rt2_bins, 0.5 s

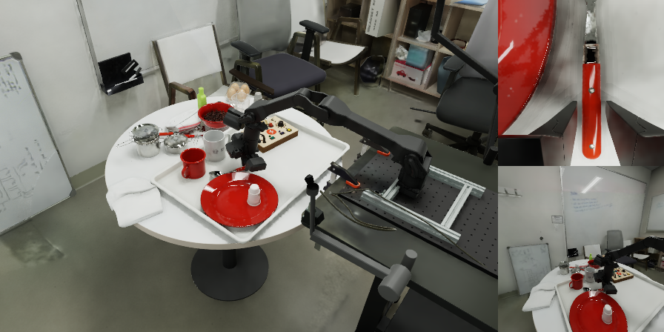R 541 98 21, 14 5 -99, 89 -44 10, 24. Camera -165 932 915, 49 -60 -63, -77 -64 1

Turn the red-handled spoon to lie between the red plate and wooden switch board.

0 128 128 127 129 127 128 255
